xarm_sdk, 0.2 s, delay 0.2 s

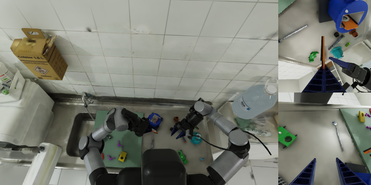R 288 -185 108, -50 57 -65, 39 82 42, 42. L 317 -19 184, -1 -59 -81, 81 -48 34, 3. Camera 58 50 1170, 48 0 -88, -2 -100 -1
right.set_servo_cartesian([287.7, -184.9, 107.9, 146.9, -39.6, 177.1])
right.set_gripper_position(348)
left.set_servo_cartesian([317.0, -18.6, 183.7, 157.5, 28.6, 48.2])
left.set_gripper_position(23)

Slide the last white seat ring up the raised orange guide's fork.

right.set_servo_cartesian([287.9, -185.0, 107.8, 146.9, -39.6, 177.0])
right.set_gripper_position(345)
left.set_servo_cartesian([332.9, -7.0, 198.5, 165.8, 27.4, 60.8])
left.set_gripper_position(0)
